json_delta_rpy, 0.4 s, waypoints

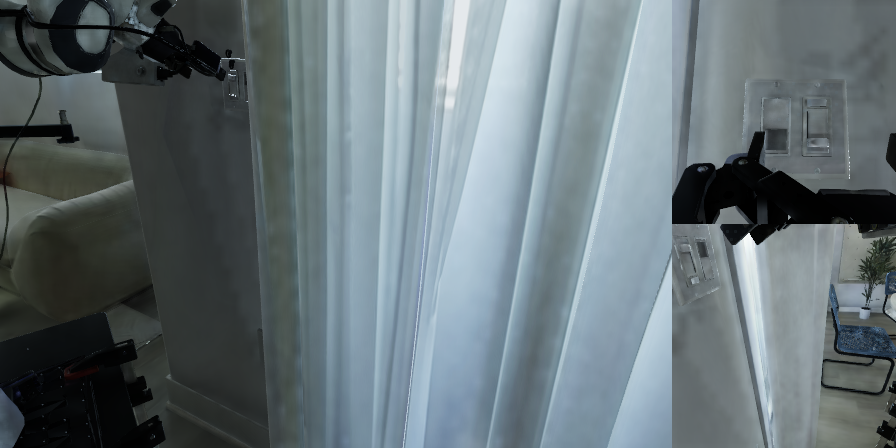R 482 318 446, 75 39 -53, -45 89 3, 85. Camera 180 -580 500, 52 76 -39, 82 -57 -1

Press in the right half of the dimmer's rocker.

{"done": true}
